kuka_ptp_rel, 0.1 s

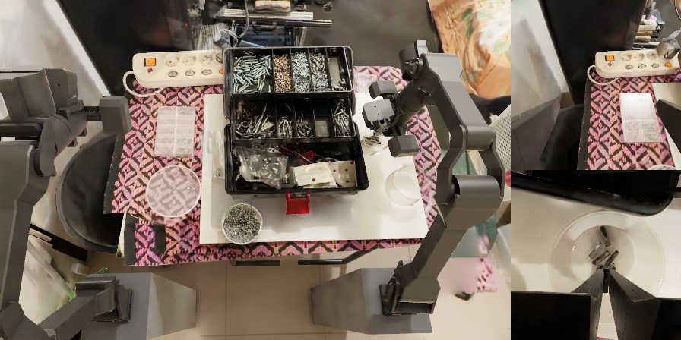R joints -4 118 96 -72 -10 -103, 382 -303 49, -4 18 -98, 99 16 -1, 3. L joints 0 69 73 -44 1 1, 349 308 257, 77 -1 -64, -2 -100 0, 86. Camera -20 15 848, 36 -2 -93, -2 -100 1

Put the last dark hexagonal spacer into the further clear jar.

R: PTP_REL {A1 0.10, A2 0.29, A3 -0.14, A4 0.33, A5 -0.03, A6 -0.13}
R: GRIP(16.3)
